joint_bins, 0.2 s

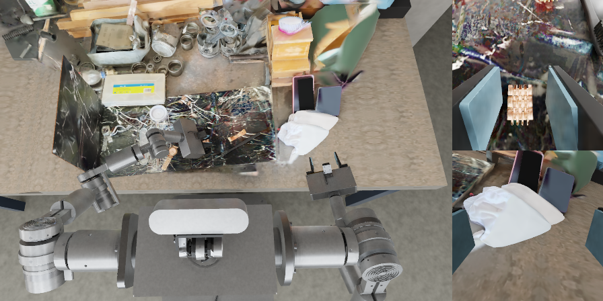R joints 59 -85 72 118 -46 -25 -153, 312 -409 137, 93 1 -37, 13 -95 29, 82. L joints -117 -89 157 -80 -32 51 10, 436 33 25, 20 -61 -77, -95 -31 0, 32. Camera -8 -44 1207, 32 0 -95, -2 -100 0

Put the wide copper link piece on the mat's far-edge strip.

128 128 128 128 128 128 128 255 130 128 128 127 132 127 126 100
